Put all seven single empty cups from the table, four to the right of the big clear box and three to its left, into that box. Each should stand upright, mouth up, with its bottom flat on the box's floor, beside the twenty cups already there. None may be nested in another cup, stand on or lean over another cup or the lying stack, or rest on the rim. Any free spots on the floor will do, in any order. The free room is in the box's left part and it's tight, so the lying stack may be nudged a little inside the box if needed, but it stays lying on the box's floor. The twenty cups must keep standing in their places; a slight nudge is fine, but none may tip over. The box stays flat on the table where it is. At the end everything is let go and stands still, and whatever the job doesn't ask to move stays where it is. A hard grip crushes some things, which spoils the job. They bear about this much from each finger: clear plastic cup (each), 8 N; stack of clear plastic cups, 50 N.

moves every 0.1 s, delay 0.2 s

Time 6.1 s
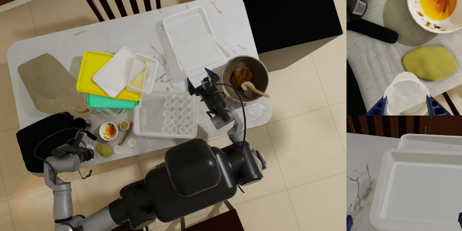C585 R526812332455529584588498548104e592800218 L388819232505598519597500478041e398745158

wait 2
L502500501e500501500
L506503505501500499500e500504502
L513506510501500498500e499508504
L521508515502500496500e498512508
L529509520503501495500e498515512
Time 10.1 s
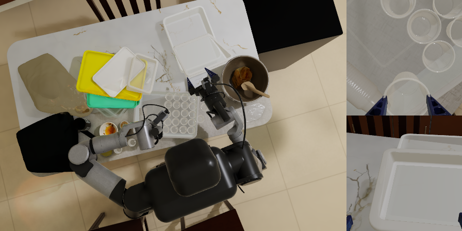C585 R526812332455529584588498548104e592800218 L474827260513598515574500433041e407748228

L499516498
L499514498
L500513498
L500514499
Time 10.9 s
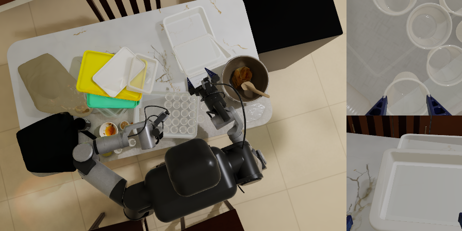C585 R526812332455529584588498548104e592800218 L474838260513598515574500433041e408755228

L500510499
L499507499
L499503499500500500509
L499502499500500500509
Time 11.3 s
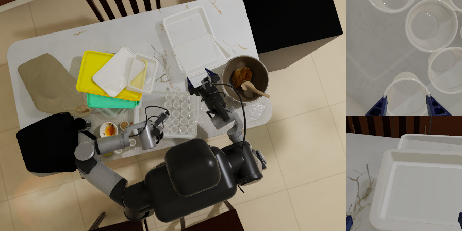C585 R526812332455529584588498548104e592800218 L474842260513598515574500433041e409757227

L499501499500500500506
hold
hold
hold
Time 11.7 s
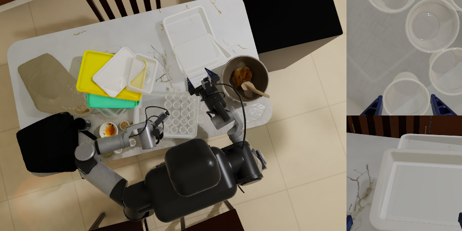C585 R526812332455529584588498548104e592800218 L474843260513598515574500433049e409757227

L499494500
L500488500
L500484501
L500486501
L498487500500500500511
L496486499500500500511
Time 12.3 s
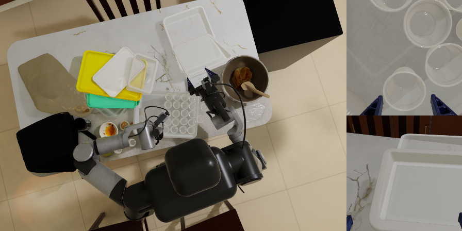C585 R526812332455529584588498548104e592800218 L474839259514598515574500433049e408755227

L494485499500500500506
L495485499
L496490500
L499495500
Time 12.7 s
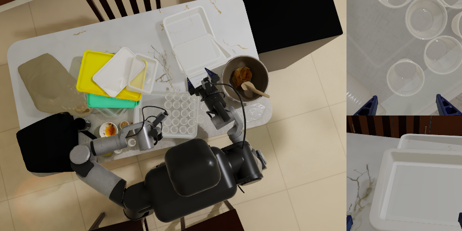C585 R526812332455529584588498548104e592800218 L473834258514598514575499433059e406752226

hold
hold
hold
L496499499e498500497
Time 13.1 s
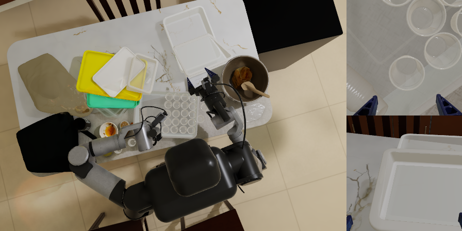C585 R526812332455529584588498548104e592800218 L472832258514598514574499433059e405750225

L487500496500501500500e491500487
L475502489499503500500e484500474
L465503483498505501500e480499463
L458503478497506502500e479496456
L455502474497507502500e481491453
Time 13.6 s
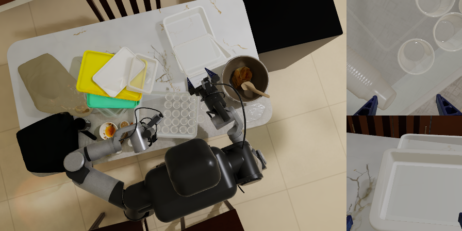C585 R526812332455529584588498548104e592800218 L465832255514598514572500430059e401749218

L456501471497507503500e484487454
L461500472497506504500e489486460
L471499476498506503500e494487470
L482499485499504502500e497491481
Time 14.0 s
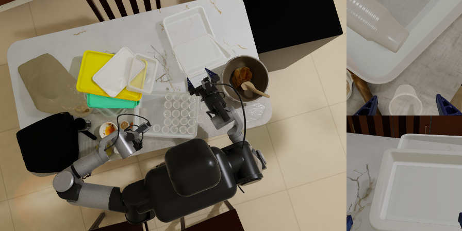C585 R526812332455529584588498548104e592800218 L446833245510599508564500423059e394746201

L494500493e499497493
L500500499
hold
hold
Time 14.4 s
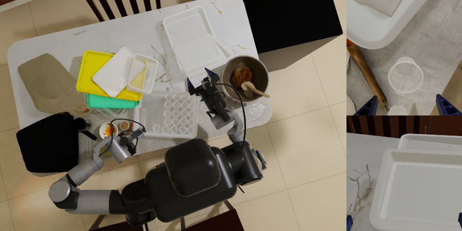C585 R526812332455529584588498548104e592800218 L440832239508599506560500420059e393743193

hold
L500506500
L500512501
L501515499
L501515499
L500512499
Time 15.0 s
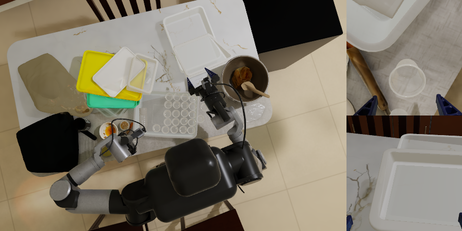C585 R526812332455529584588498548104e592800218 L440835240508599507560501420059e393744193

L500513499
L500514500
L501511499
L500509499
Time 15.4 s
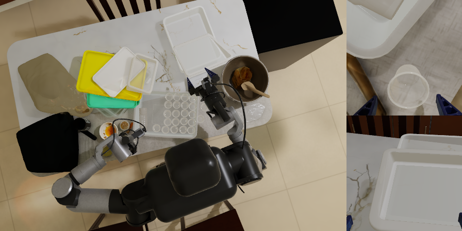C585 R526812332455529584588498548104e592800218 L440840240508599507560501420059e393748194

L500508499
L500505499499500500479
L501502500500500500479
L500501500500500500488
